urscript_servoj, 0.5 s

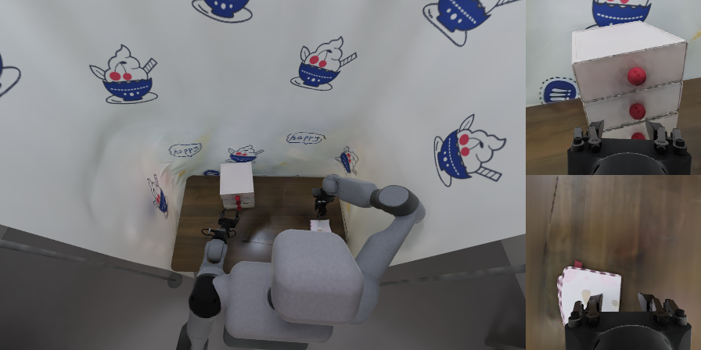R joints 49 57 -122 88 50 -16 -48, 437 -243 100, -16 4 -99, 98 14 -15, 54. L joints 94 -76 -35 -125 -5 30 4, 411 241 147, 87 -8 -48, -13 -99 -8, 62. Camera -10 60 1362, 47 2 -88, 6 -100 2
servoj([0.8478, 0.9869, -2.1348, 1.5406, 0.8751, -0.2873, -0.8352]) # right
rq_move(102) # right
servoj([1.6374, -1.3189, -0.6102, -2.1783, -0.0807, 0.5309, 0.0722]) # left
rq_move(77) # left

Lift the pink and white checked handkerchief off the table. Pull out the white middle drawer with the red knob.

servoj([0.8297, 0.9795, -2.1618, 1.5195, 0.8425, -0.3016, -0.8689]) # right
rq_move(112) # right
servoj([1.6264, -1.3478, -0.5263, -2.1791, -0.1634, 0.5322, -0.0573]) # left
rq_move(81) # left
